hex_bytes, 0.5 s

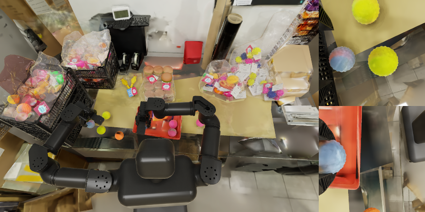R -120 1087 457, -8 100 2, -99 -9 11, 47. L -500 1096 502, -21 97 12, -48 0 -88, 82. Camera 1198, -1 87 49, 100 1 0

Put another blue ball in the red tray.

7F088F829801800807F257AB85E8507E97E57B5208
